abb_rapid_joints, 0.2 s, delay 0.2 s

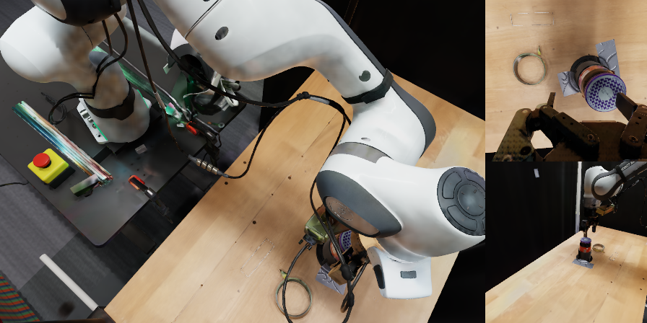R joints 9 31 -3 -96 2 124 7, 663 78 154, -4 -1 -100, 3 100 -1, 88. Camera 581 -147 785, -30 33 -90, 74 67 0
MoveAbsJ [9.2,30.6,-2.9,-95.5,1.8,124.5,6.5], vmax, fine, tool0;
g_MoveTo 87.6;

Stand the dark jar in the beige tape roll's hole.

MoveAbsJ [11.1,29.8,-2.3,-96.6,1.2,126.5,8.2], vmax, fine, tool0;
g_MoveTo 87.2;
